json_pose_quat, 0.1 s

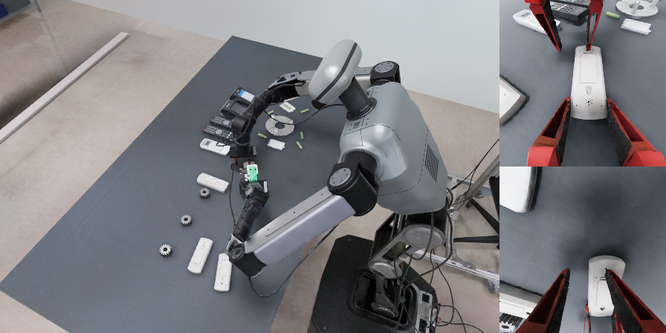R 442 -45 30, 1 -2 -100, -88 -48 0, 45. L 370 26 13, 38 -67 -64, -87 -49 -1, 49. Camera 25 835 1167, 26 -59 -76, -91 -40 0
{"right": {"position": [0.442, -0.045, 0.030], "rotation": [0.007, 0.860, -0.510, 0.009], "gripper": 0.045}, "left": {"position": [0.370, 0.026, 0.013], "rotation": [0.212, 0.780, -0.459, 0.369], "gripper": 0.049}}

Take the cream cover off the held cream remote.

{"right": {"position": [0.439, -0.039, 0.038], "rotation": [0.000, 0.863, -0.505, 0.000]}, "left": {"position": [0.370, 0.027, 0.012], "rotation": [0.210, 0.782, -0.459, 0.367], "gripper": 0.005}}
